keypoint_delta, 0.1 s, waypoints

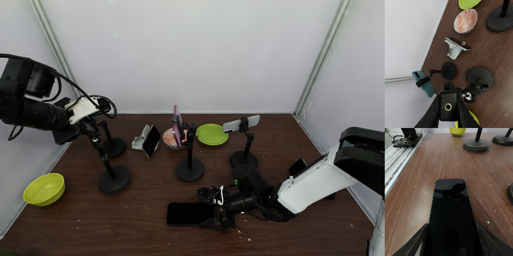R 33 570 275, -85 53 1, 1 0 100, 71. L -297 329 410, 19 74 65, 43 53 -73, 25. Camera 583, 0 63 77, 100 0 0

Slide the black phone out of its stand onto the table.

R500500500500500535500500465 L501500500487491514509517478
